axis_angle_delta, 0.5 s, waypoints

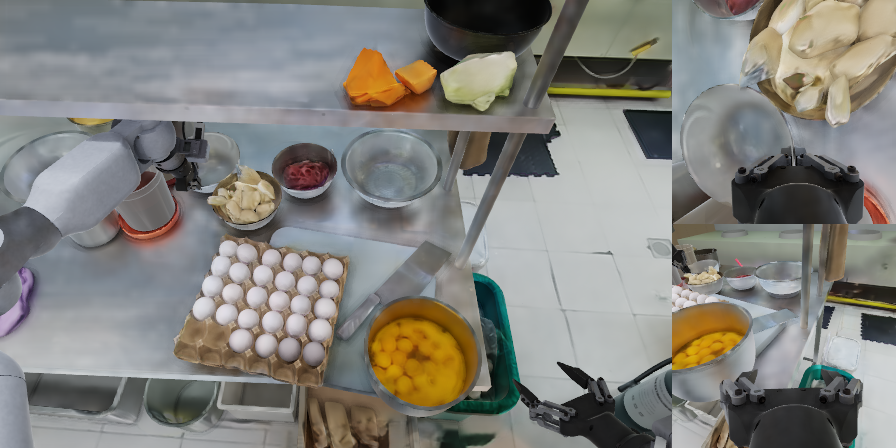R 298 -445 146, 76 34 -56, 38 -92 -3, 89. L 745 267 54, 34 0 -94, -94 -1 -34, 4. Camera 58 -122 882, 58 4 -81, 6 -100 0

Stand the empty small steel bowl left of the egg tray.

right position: 0.0 0.0 0.0; gripper: 8.9
left position: 1.9 -2.2 7.4; rotation: 0.12 -0.99 -0.12 21.1; gripper: 0.0
